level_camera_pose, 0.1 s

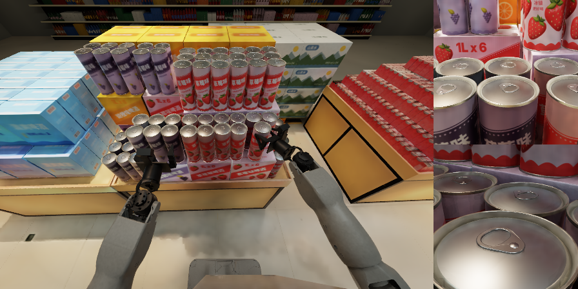R 221 497 482, -52 7 85, 85 2 52, 78. L -220 447 349, -1 0 100, 100 1 1, 89. Base. Camera 697, 0 77 63, 100 0 0
R555624370448507585585502552078 L445612337499500600600501501089 B500500500

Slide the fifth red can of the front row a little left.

R548624369441507580581503559058 L445612337498500600600501502090
